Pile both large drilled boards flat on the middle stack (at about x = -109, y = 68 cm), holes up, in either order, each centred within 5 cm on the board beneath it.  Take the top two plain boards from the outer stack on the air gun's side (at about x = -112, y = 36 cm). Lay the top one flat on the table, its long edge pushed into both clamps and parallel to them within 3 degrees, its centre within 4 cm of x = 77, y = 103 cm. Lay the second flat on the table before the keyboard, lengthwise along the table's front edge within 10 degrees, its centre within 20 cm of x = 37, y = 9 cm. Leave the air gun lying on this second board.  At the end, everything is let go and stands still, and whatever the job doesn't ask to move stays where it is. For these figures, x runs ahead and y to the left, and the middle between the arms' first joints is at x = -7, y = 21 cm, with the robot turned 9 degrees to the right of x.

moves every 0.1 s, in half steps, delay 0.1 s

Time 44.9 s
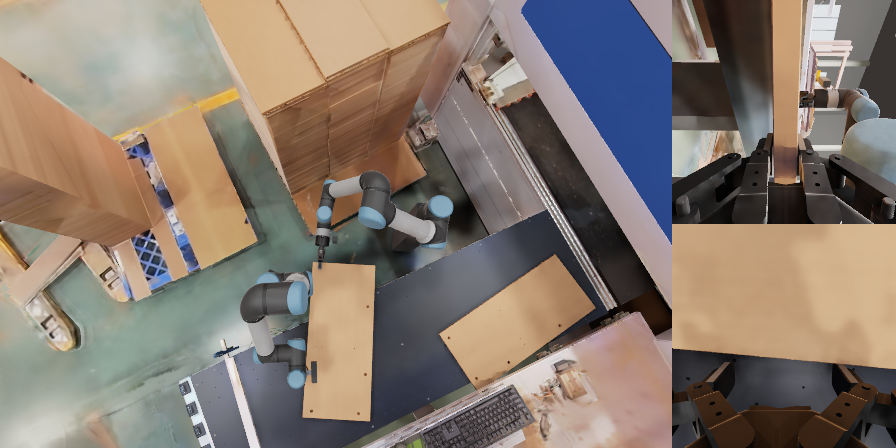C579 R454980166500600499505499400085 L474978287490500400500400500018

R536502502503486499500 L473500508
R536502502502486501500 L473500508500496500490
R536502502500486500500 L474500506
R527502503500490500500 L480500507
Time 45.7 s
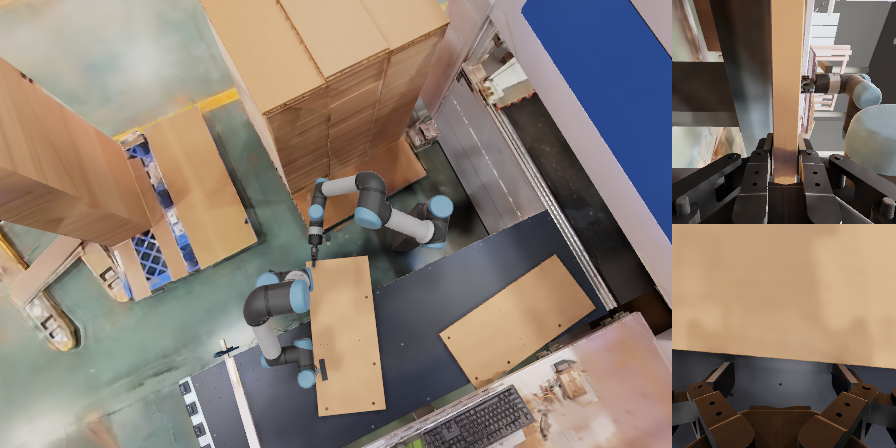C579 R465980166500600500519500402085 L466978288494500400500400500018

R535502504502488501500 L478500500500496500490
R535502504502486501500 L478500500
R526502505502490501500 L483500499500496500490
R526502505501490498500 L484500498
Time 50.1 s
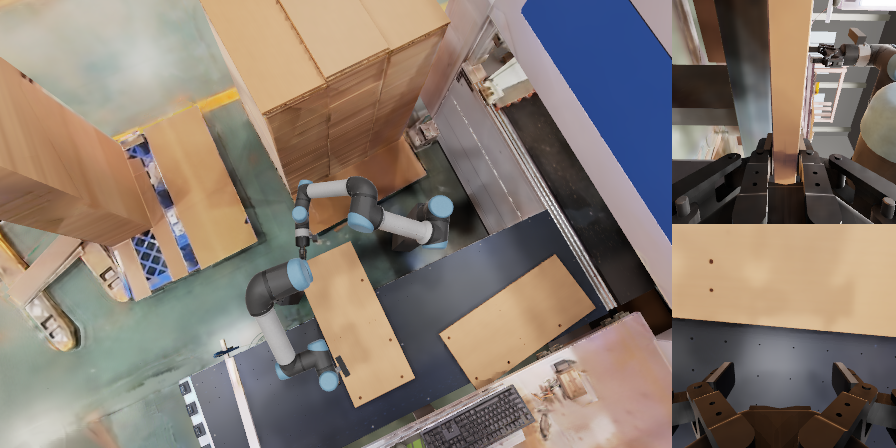C579 R488958168500600501549500413085 L453979286503500400500400500017

R500492500
R500492500
R500492500
R500492500
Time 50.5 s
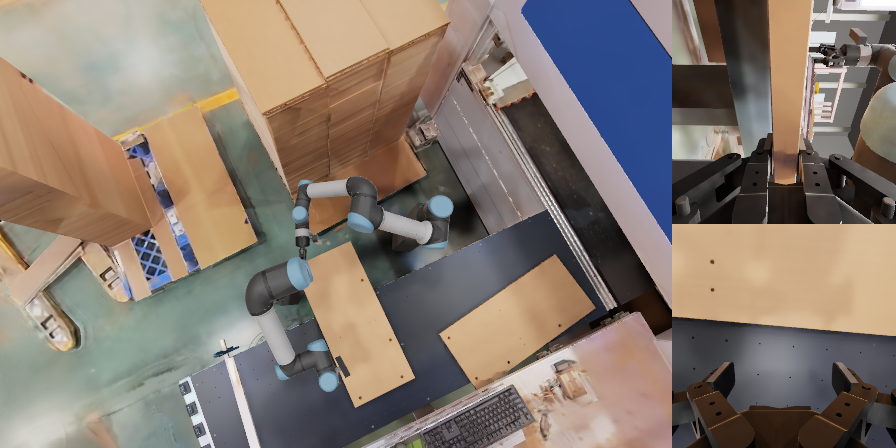C579 R488957168500600501549500413085 L453979286503500400500400500017

R500492500
R500492500
R500492500
R500492500
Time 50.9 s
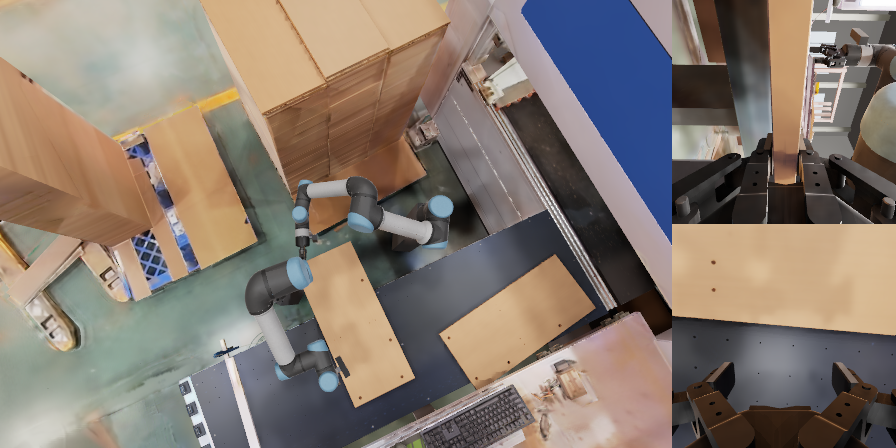C579 R488956168500600501549500413085 L453979286503500400500400500017

R499496502
R499496502
hold
hold
hold
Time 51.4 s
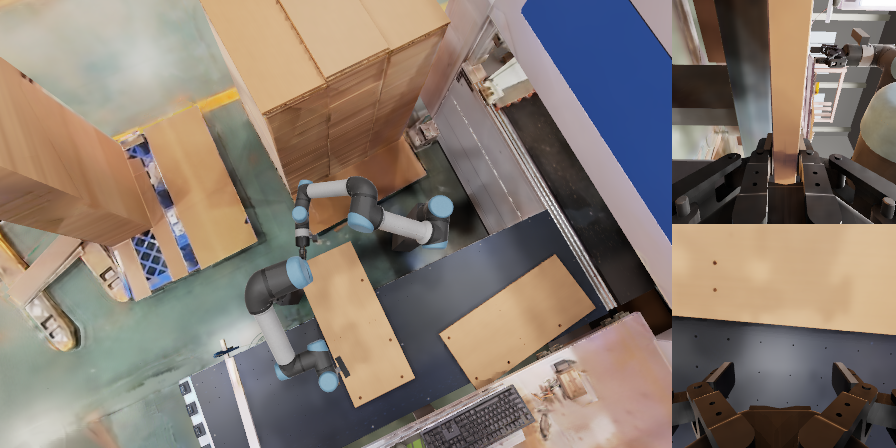C579 R488955168500600501549500413085 L453979286503500400500400500017

hold
hold
R490496502509504504460 L500500500500500500538
R482490506521506507460 L500500500500500500538
R483490504521506507462 L507502509500500500538
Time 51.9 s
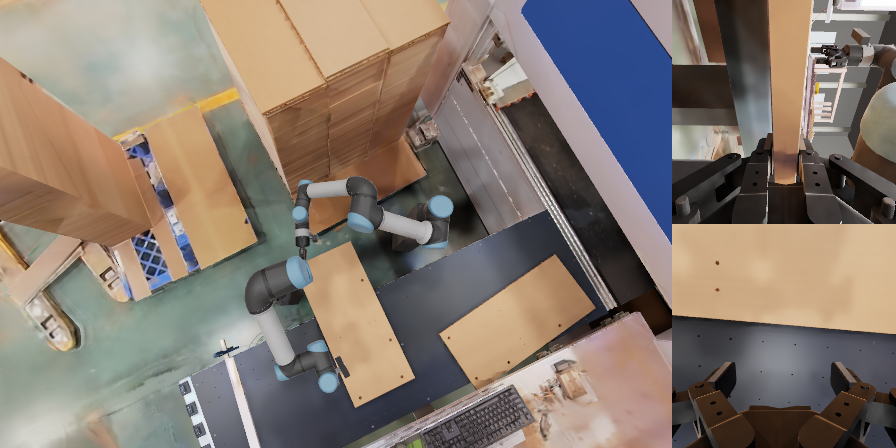C579 R487955169499600504548504412076 L453979286504500400500400500023

R490494502514502504476 L516502520500500500526
R495500502507502503491 L521500526500500500513
R493500501507502503500 L521498528
R493500501509502504500 L518498529
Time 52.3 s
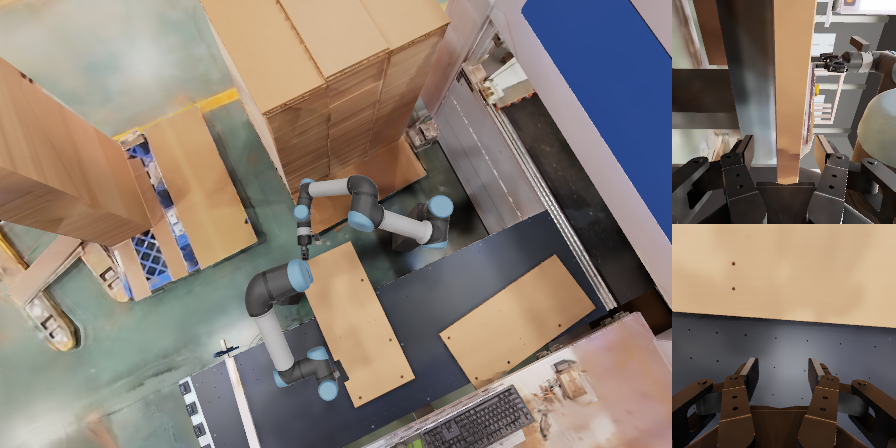C579 R485953169497599512546513412045 L456979288504500400500400500055

R494500500510502502500 L517498531
R496500500510502502500 L517496531
R496500500507502503500 L514496528
R495500502507502503500 L517496527
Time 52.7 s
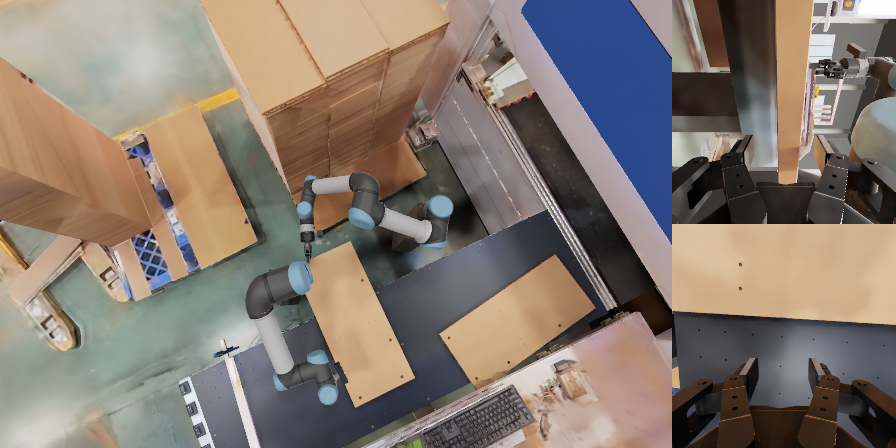C579 R484952169496598517545517412045 L460979292505500400500400500055

R493502501507502503500 L520498526
R493502501508502501500 L524498525
R494500500507502503500 L522498525
R496500500507502503500 L524496525
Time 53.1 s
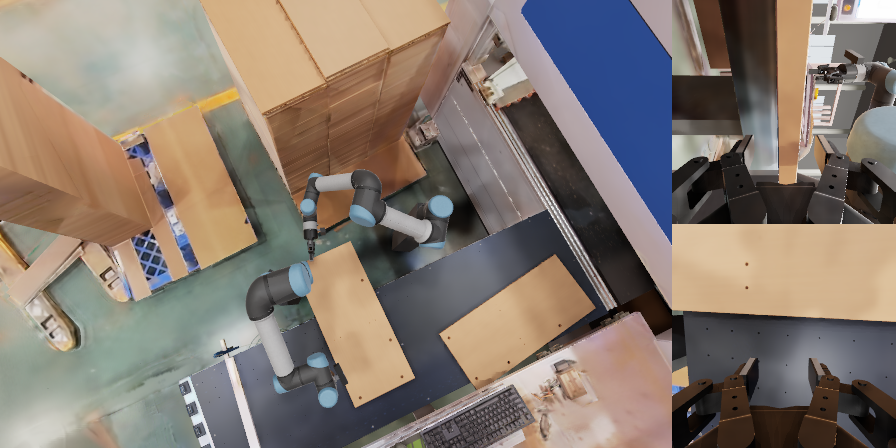C579 R483952170494597522543522413045 L464979296505500400500400500055

R496500500509502504500 L523496527
R495502502510500502500 L523496527
R496500500508500501500 L518498525
R496502500508502501500 L519498521
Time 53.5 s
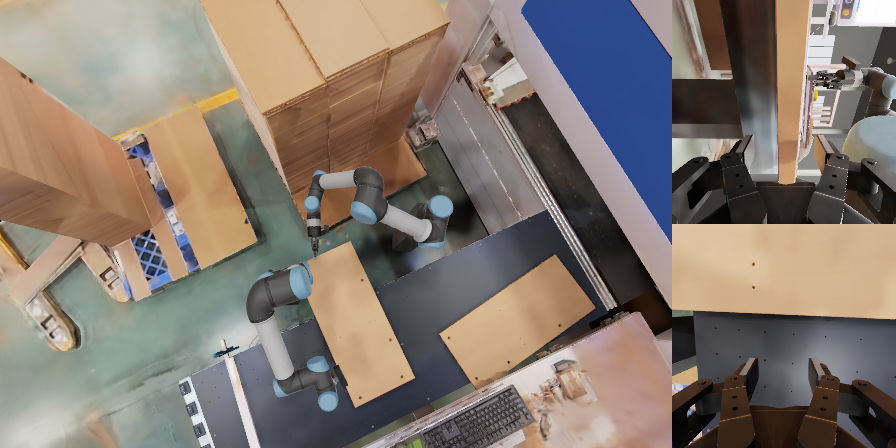C579 R482951170493596527542527413045 L469979299505500400500400500055

R496500500507502503500 L522498520
R494502500507502503500 L526496522
R496500500507502503500 L525496523
R496502500509502504500 L525496523
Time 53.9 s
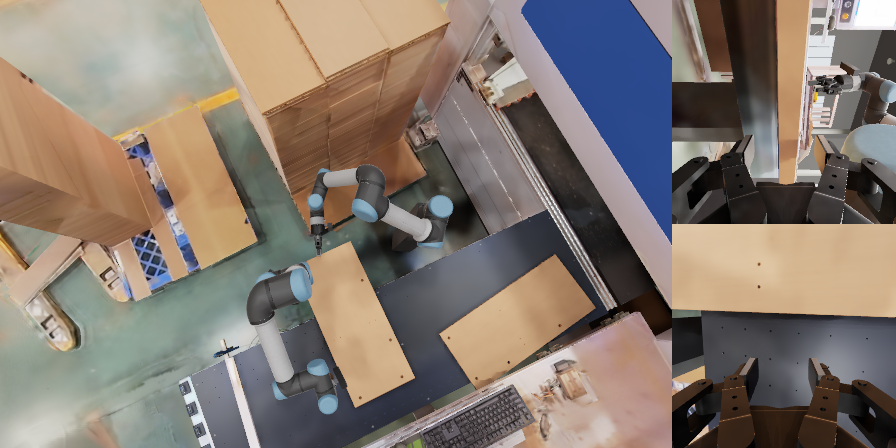C579 R481951171492595531541532414045 L474979302505500400500400500055

R495502502509502504500 L526498522
R493502501508502501500 L526498522
R496500500508502501500 L522498520
R496500500510502502500 L522496520500508500500
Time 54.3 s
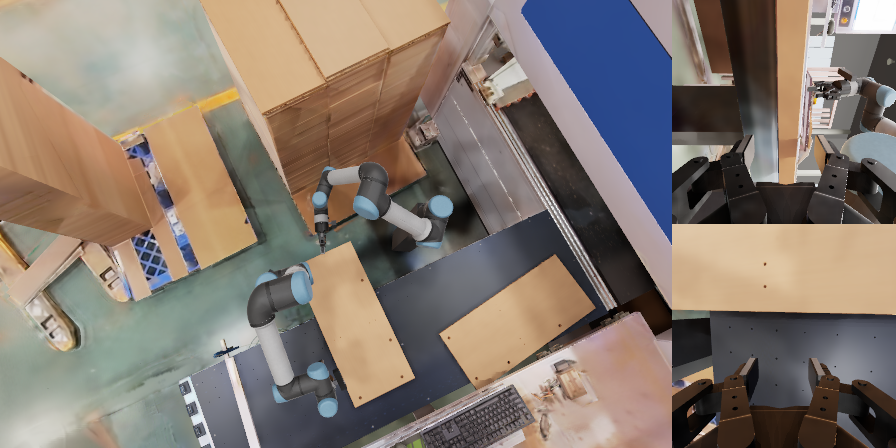C579 R480950171491593536540536416045 L479979305505500400500400500055

R493500501511502505500 L525498519500514500500
R491500501513502505500 L526498520500518500500
R493500501513504505500 L524498521500518500500
R493502501512504503500 L520496519500516500500
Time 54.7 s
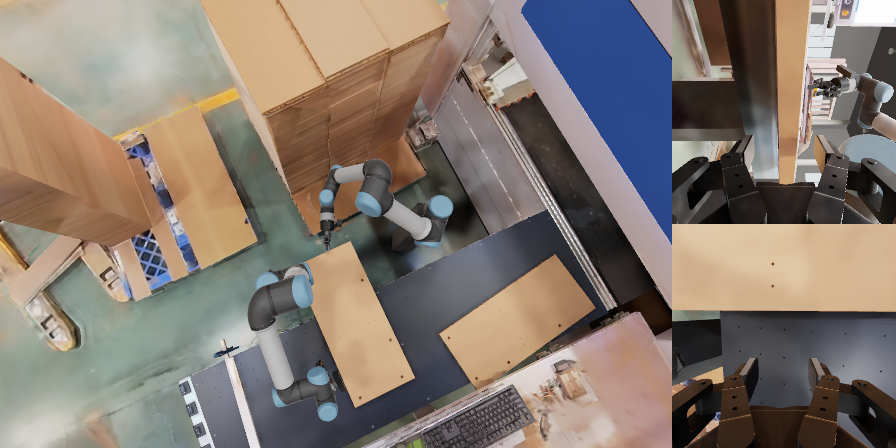C579 R479949171490590542538543418045 L484979308498500400499400500055

R492502503514504504500 L521496517502520501500
R491500501516502504500 L521498517501524503500
R491498501517502505500 L525498519502526501500
R493500501516504504500 L520498519500522500500
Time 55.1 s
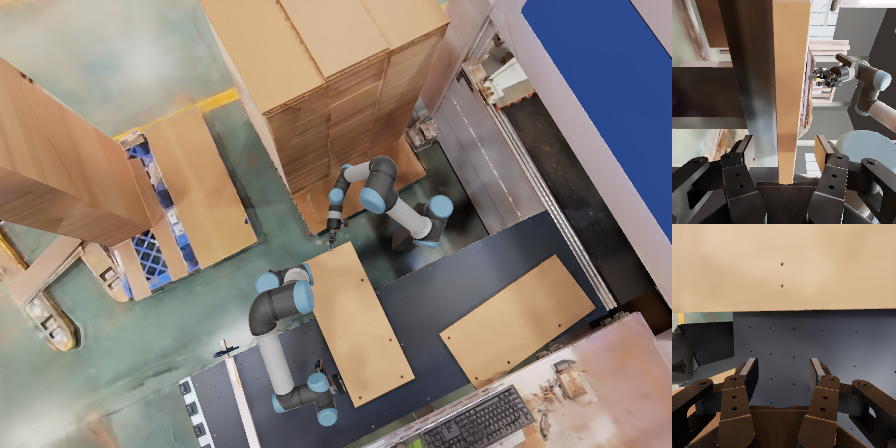C579 R478949172488586550535551421045 L489979310486500401500400500055

R493500501516504504500 L521496517500524500500
R493500501517504505500 L521498517499526502500
R490500502519504506500 L525498519500530500500
R493502501513504505500 L515498517500522500500
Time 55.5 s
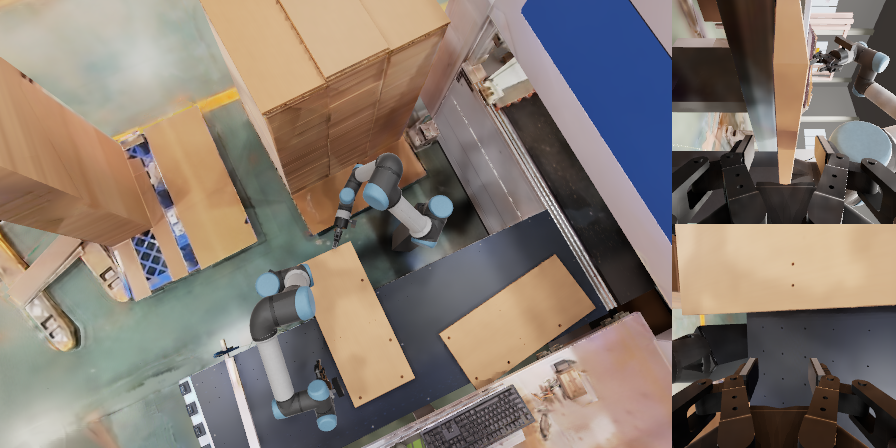C579 R476948172488581557532558425045 L493979312473500404500400500055

R493502501513504505500 L515498515500522500500
R493502501517504505500 L517498516501526503500
R491500501521504507500 L525498517502530501500
R491502501523504507500 L524498516500534500500
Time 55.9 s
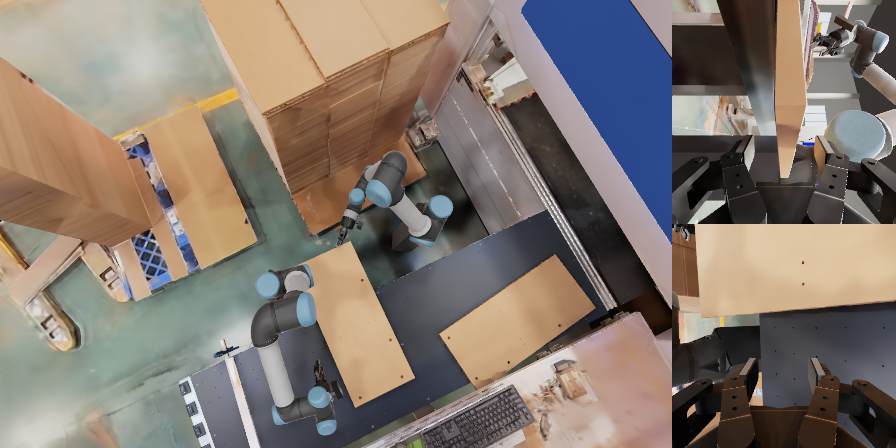C579 R475947173486573567528567432045 L497979314458500409500400500055

R490500502523504507500 L524498515500534500500
R492502503519504506500 L521498513500530500500
R493502501521506507500 L521498511502532501500
R493504501525506508500 L522498509500536500500
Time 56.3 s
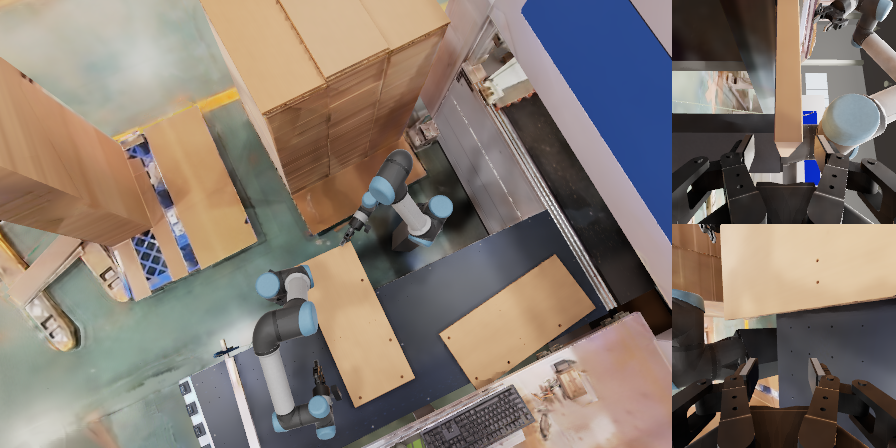C579 R474947174485564575524576439045 L502979315443500418500400500055

R494504500521504507500 L516498509500530500500
R493504501519504506500 L517498507499530502500
R493502501524506506500 L517498505500536500500
R492504503531508509500 L527498498500546500500
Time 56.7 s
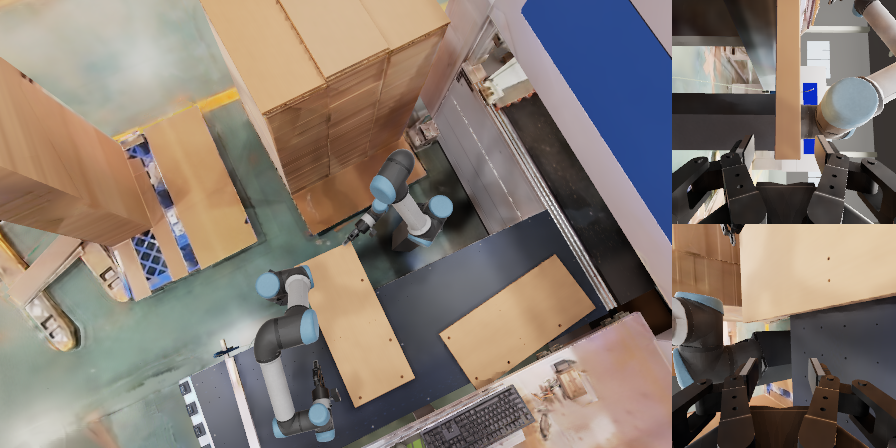C579 R472947174485552584518585450045 L506979316427500432500400500055

R493504501531508509500 L523498497500546500500
R495506502528506510500 L522500488500544500500
R496506500528506510500 L521500485500542500500
R497506501519504506500 L515500489500528500500
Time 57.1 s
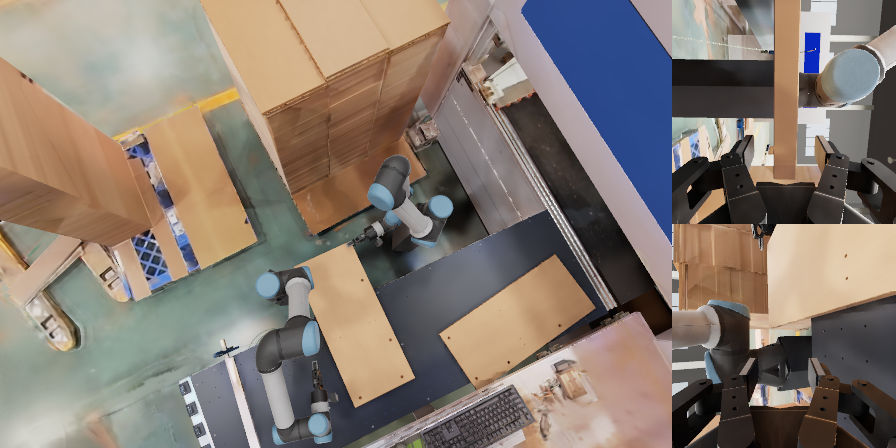C579 R471946174487537592512593464045 L509979315412500452500400500055

R496508498517504505500 L514500486500524500500
R497508501519504506500 L513500484498526499500
R497508501521504507500 L516502478498528499500
R497506501519504506500 L513500479500528500500
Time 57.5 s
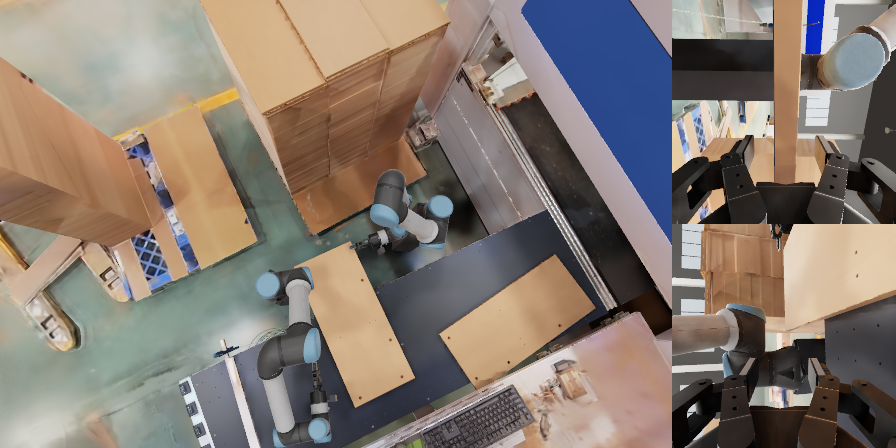C579 R471947175488525596508597476045 L512979311405500468500400500055

R498506499517504505500 L511500479500526500500
R498508499517504505500 L512498477500526500500
R500508500514504504500 L510498482500520500500
R500508500510502502500 L508496482500512500500
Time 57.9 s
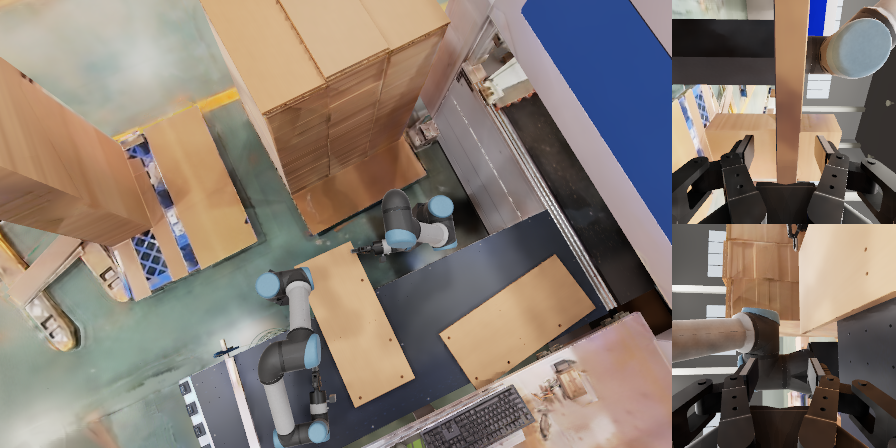C579 R470947175490512599504599488045 L515979306401500486500400500055

R500506500507502503500 L507498483
R498506499507502503500 L505498483
R498506499507502503500 L504498484
R501506498506500500500 L504498486
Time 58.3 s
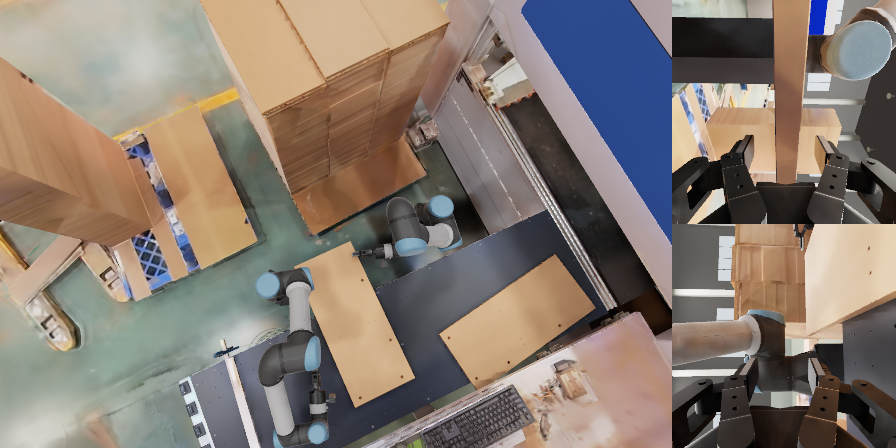C579 R470948175491508599502600492045 L516979303401500489500400500055

R501506498 L505498489
R500506500504500502500 L504498491
R500506500 L503496493499504502500
R500504500506502502500 L503496493
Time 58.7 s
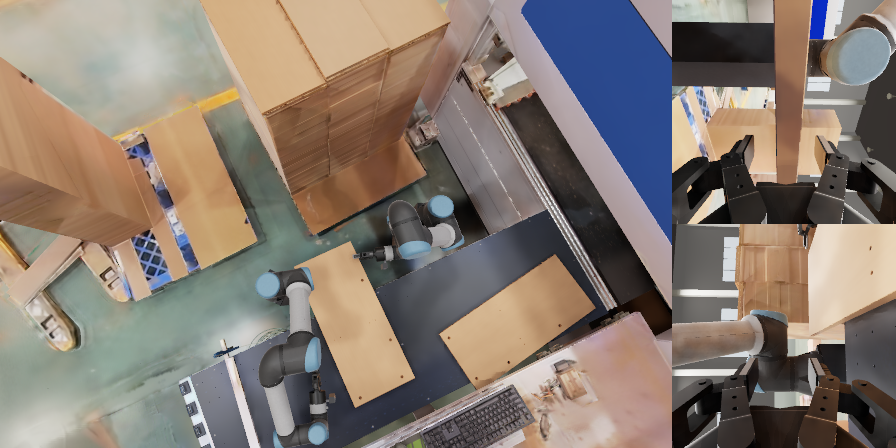C579 R470948175491506599502600494045 L517979300401501489499400500055

L503496493
R500502500 L502498494
L500498496
R500504500504500502500 L499498497
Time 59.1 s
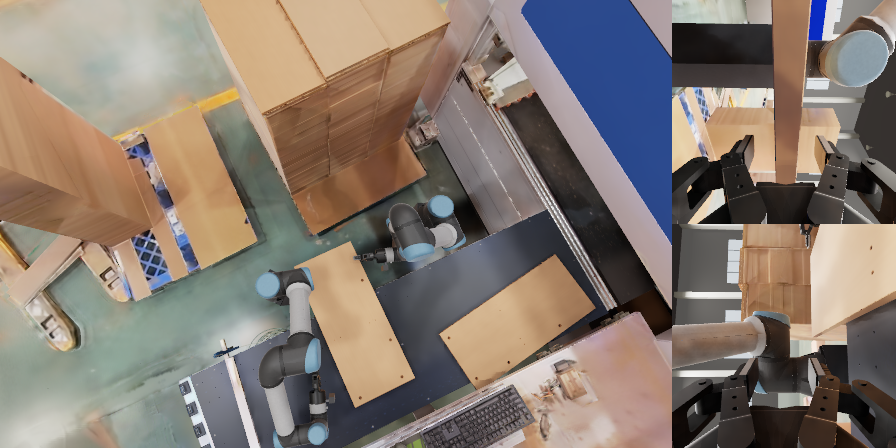C579 R470948175492504600501600496045 L518979298400500490500400500055

L502498496
L501498498
L501498498
L501498498
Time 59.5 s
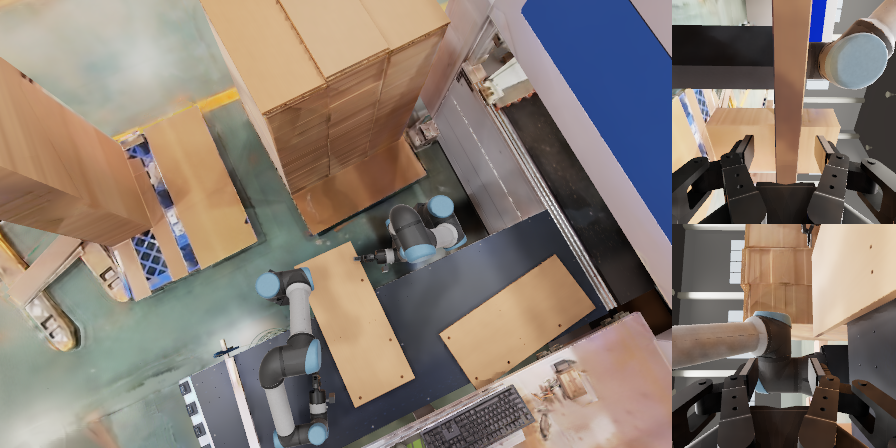C579 R470949175492502600500600498045 L518979297400500490500400500055

R500500500502500501500 L501498498
L501498498
L501498498
R500500500503502499500 L501498498
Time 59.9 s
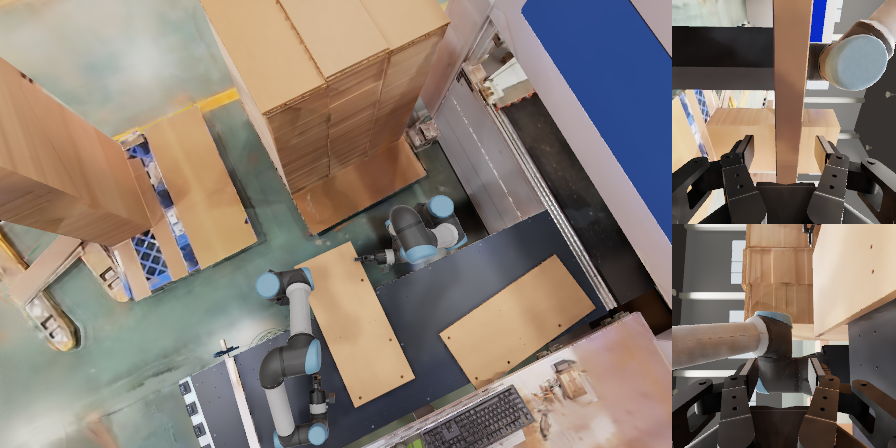C579 R470949175492502600500600498045 L518979296400500490500400500055

L501496498
L501496498
L501498498
R500500500502500501500
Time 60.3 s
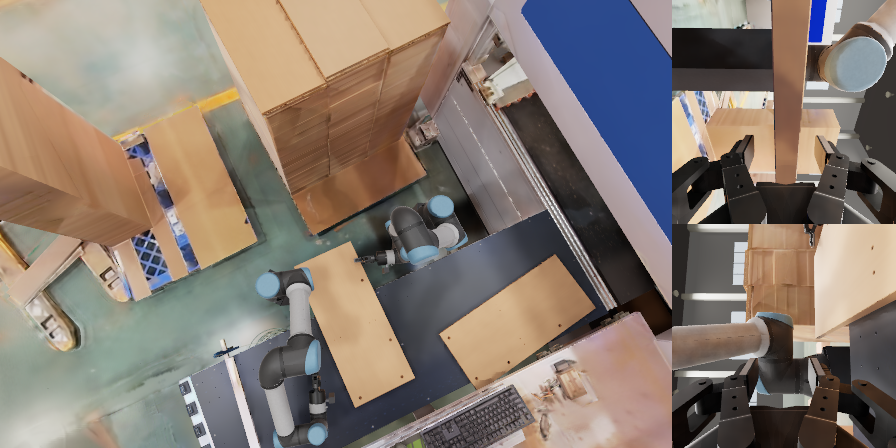C579 R470949175493501600501600499045 L519979295400500490500400500055

hold
hold
hold
hold
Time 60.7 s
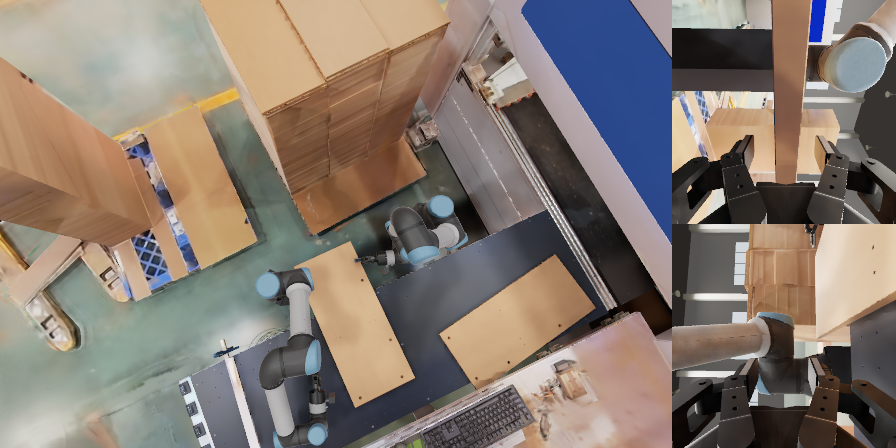C579 R470949175493500600500600500045 L519979295400500490500400500055

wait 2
L497498501500502500490
L496498500500502500490
L494496500500502500491
L494496498
